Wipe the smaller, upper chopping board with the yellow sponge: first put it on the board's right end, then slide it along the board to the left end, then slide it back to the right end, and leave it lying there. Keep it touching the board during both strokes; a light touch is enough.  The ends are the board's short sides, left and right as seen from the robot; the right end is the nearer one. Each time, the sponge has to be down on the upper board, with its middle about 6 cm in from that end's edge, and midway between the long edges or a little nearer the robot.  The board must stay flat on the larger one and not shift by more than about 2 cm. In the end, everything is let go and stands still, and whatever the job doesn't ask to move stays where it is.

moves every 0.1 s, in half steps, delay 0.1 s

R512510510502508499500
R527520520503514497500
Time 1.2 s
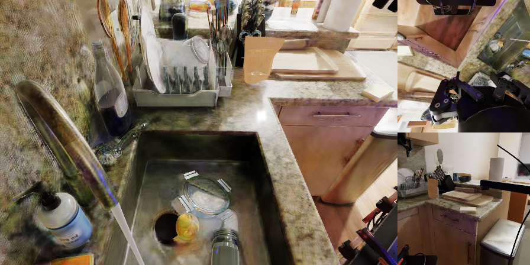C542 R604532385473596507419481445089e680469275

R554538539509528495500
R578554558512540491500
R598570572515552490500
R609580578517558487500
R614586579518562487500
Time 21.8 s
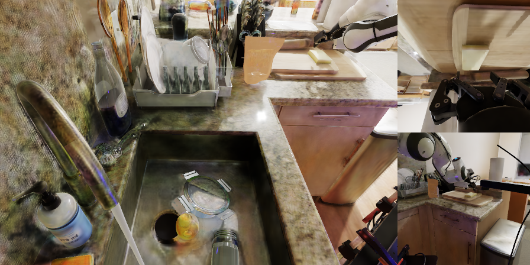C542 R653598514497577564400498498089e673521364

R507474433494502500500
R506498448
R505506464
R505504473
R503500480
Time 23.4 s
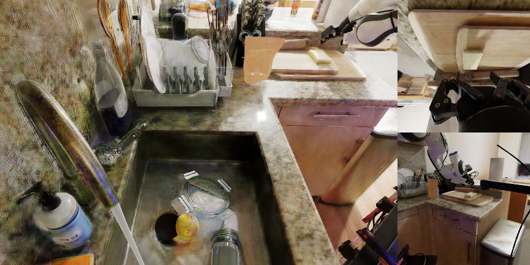C542 R654592504498579561400498499089e675508357

R498500505
R498500505
R498502505
R498502505
R498502505
R498502505
R500500504
R500502504
R500502504
R500502504
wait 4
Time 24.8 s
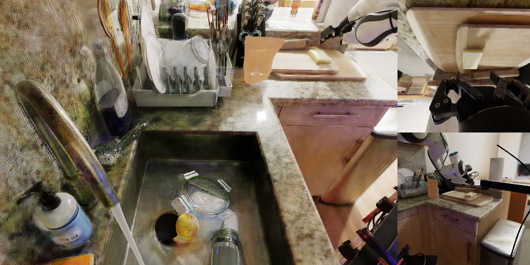C542 R653592505498579562400498499089e675508358

hold
hold
hold
hold
hold
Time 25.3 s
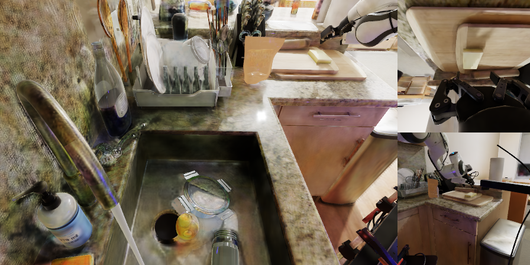C542 R654592505498579562400498499089e675508358

hold
hold
hold
hold
hold
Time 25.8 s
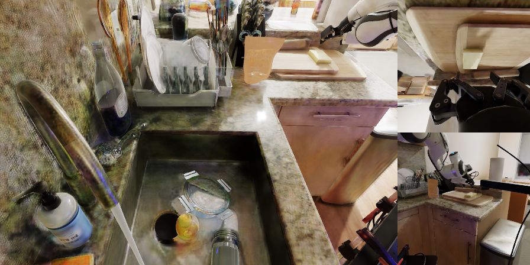C542 R654592505498579562400498499089e675508358

hold
hold
hold
hold
hold
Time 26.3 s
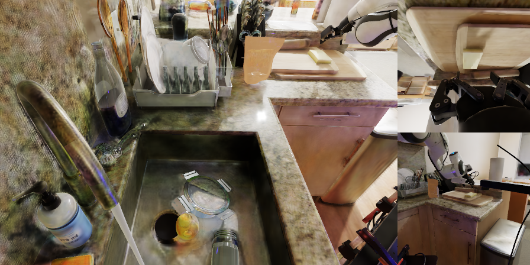C542 R654592505498579562400498499089e675508358

done
